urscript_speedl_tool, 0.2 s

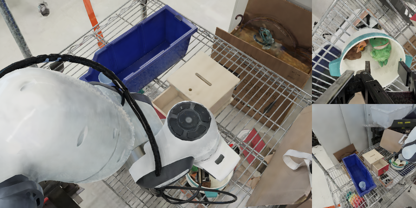R 121 818 335, 20 96 20, -3 -20 98, 46. Camera 903, 0 86 52, 100 0 0

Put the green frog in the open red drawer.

speedl(in_tool([0.003, -0.005, 0.125, 0.01, 0.00, 0.05]), a=5)
rq_move(118)
